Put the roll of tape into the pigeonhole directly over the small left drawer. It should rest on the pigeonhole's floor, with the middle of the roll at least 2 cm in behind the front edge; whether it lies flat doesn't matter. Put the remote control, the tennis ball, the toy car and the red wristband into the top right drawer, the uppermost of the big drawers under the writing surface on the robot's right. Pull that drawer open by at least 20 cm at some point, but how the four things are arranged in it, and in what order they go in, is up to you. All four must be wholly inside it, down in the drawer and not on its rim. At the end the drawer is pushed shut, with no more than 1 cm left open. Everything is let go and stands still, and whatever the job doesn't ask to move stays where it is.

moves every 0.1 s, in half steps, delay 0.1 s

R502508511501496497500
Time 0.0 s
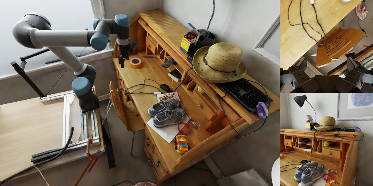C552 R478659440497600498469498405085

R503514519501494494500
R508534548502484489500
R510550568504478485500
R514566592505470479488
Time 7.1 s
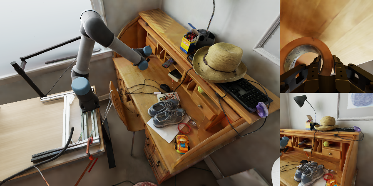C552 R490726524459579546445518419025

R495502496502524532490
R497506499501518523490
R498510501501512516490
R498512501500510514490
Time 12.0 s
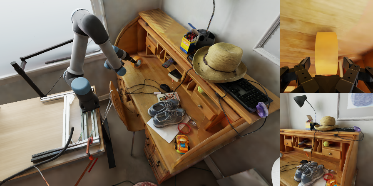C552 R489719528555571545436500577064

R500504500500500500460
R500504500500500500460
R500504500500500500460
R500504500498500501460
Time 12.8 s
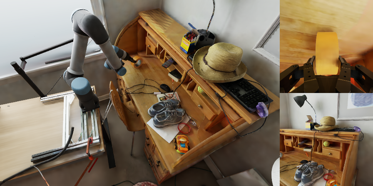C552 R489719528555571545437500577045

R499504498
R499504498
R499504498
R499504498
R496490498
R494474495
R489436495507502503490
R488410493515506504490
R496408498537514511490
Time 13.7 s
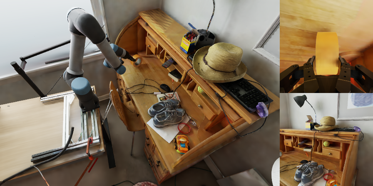C552 R488712527554570546437497578045

R506424501553520517490
R514444507565524521490
R517452508568526522490
R520460508571528522490
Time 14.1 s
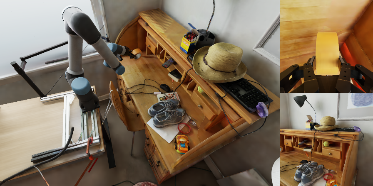C552 R490698529554555563452460578045

R519460507572528524490
R519460507570526525490
R519460507569526523490
R522460507569526523490
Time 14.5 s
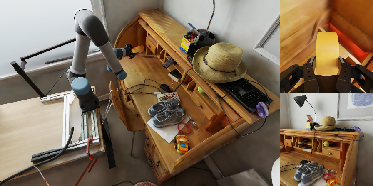C552 R493690530560533573473422557045

R522460507571528522490
R522460507569526523490
R520460508569526523490
R528454517557520520490
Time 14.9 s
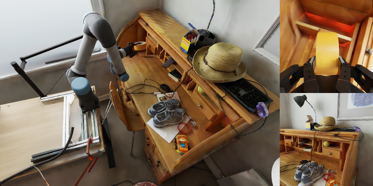C552 R496684531568512572491404525045

R535450527544516516490
R532456529522508507490
R524464525509504503490
R512480514
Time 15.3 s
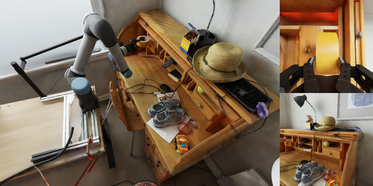C552 R502676536574501567501400501045

R506488505
R500496500
R500496500
R500496500
R500496500
R500496500
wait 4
R512498507
R524498510
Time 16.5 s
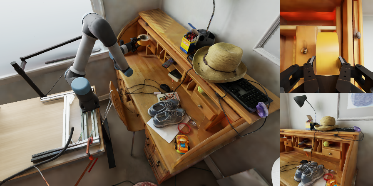C552 R504674537574501567500400500045

R553498525
R574500534
R587502540
R582504536
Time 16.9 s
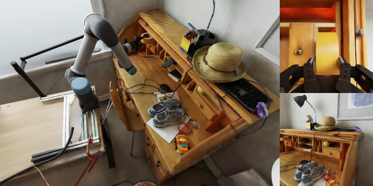C552 R515672543574500567500400500045

R570508528
R557510524
R543512517
R536512514
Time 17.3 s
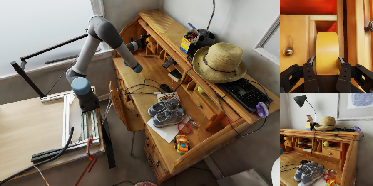C552 R526672548574500567500400500045

R522512507498500501521
R512512504498500501521
R504510499498500501521
R503510498498500501515
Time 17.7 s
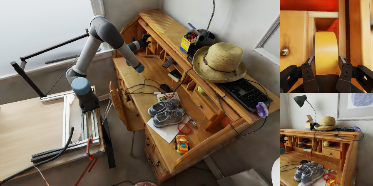C552 R529672549574500567500400500062

R502508499
R500500500
hold
hold
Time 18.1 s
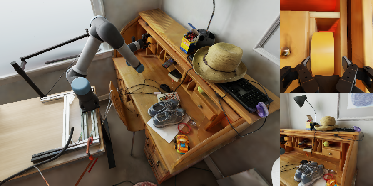C552 R529673549574500567500400501066

R491500497
R491500497
R493500497
hold
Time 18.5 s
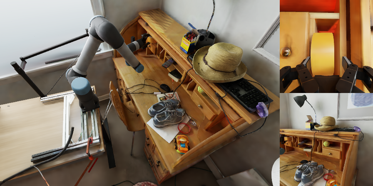C552 R527672549574500567500400501066

hold
R489504491
R480506482
R474508476
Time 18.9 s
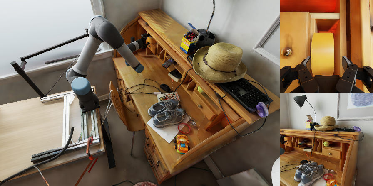C552 R526673548574500567500400501066

R477508477
R485506486503500501460
R494504492501500502460
R508502504500500500460
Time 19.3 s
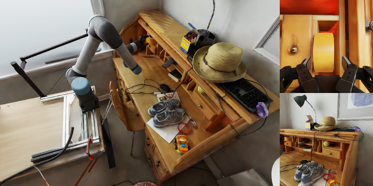C552 R522673545574500567500400499049

R518504512498500501473
R527504523500500500488
R530508526
R528510524
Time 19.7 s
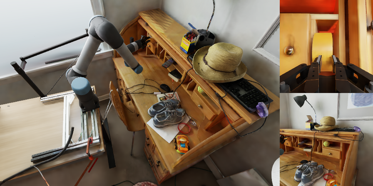C552 R526673548574499567499400499023

R525510522
R515510514
R507510507
R501512502
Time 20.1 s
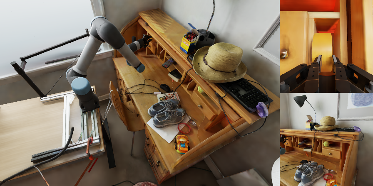C552 R529672551574499567499400499023

R501512502
R501508502
hold
hold
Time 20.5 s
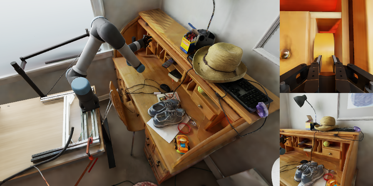C552 R529674551574500567500400500023

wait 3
R490500490500500500505
R479500480500500500505
R450498454500500500505
R428494433
R407492409
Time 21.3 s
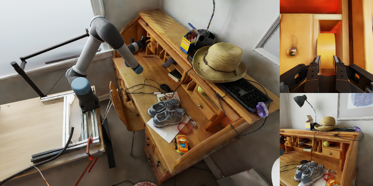C552 R524675546574501567501400500028

R401492400500502500500
R411492384495504506500
R427492375491504511500
R455492366486506519507
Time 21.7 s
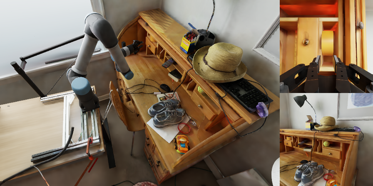C552 R505675524575506566505400504028

R470494366483508521507
R482494363481510522515
R482494363481508522508
R485498363482508524514
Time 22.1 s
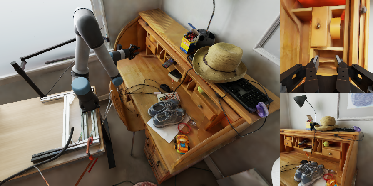C552 R501675499576525560520403514043

R486500362482508524507
R489506360483508521517
R491508359484508518511
R496514358485506517511
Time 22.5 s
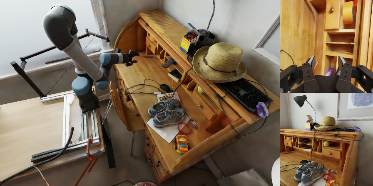C552 R499677474573543553536410524059

R498516359487506516500
R503522358488506515509
R504526360489506512509
R508532359491504511508
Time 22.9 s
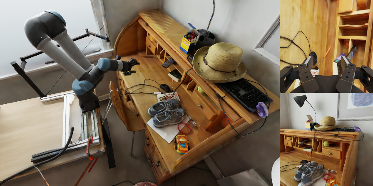C552 R499681451570554548546416528065

R512534357490504510500
R514536357491504508500
R514538357491504508500
R516538359494504509507
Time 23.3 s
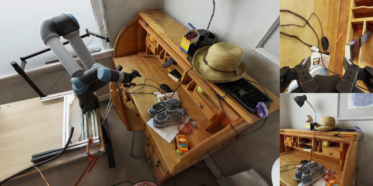C552 R501688421566562542553421532069

R514540357492504510507
R514540357492504510507
R514540357492504510500
R517540358493504512500
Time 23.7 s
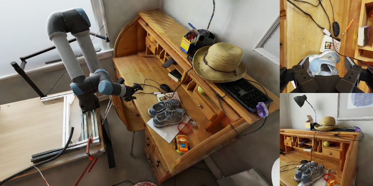C552 R504696396563568538559427534076

R516540356493504512500
R514540357492504510509
R513540356492504510509
R514540357492504510508
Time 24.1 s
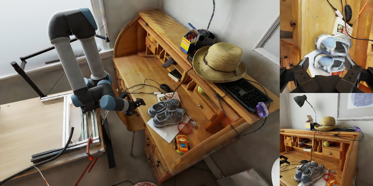C552 R506703373559573534564432535081

R514540357492504510500
R514544360494504509500
R516550359494504509500
R518564367494504509500
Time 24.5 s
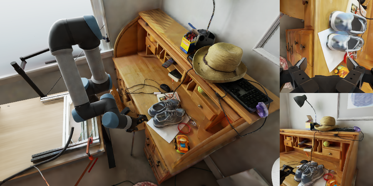C552 R509711347555578530569438536085

R520574373493504507500
R524590385496504505500
R525598391498504504500
R527610404498504501500
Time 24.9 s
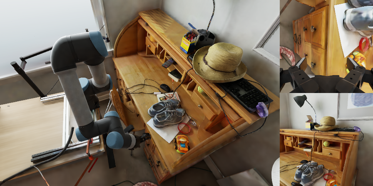C552 R514725325552581527573442536085

R527616412498506501500
R530620419
R531622421500506500500
R530616441
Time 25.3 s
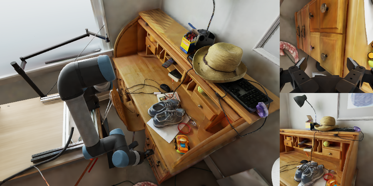C552 R519747309552582525574443534085

R529612461
R522580485
R517554496
R508520502
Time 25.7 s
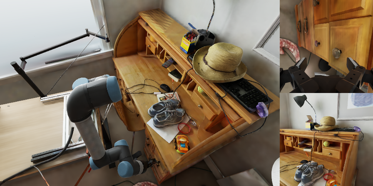C552 R524766302552582524575443533085

R504508499
hold
hold
R509512503
R517526508
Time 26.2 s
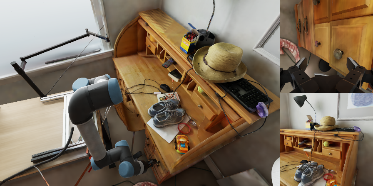C552 R525768303552582524575442533085

R525538512
R527540511
R523534509
R516526506
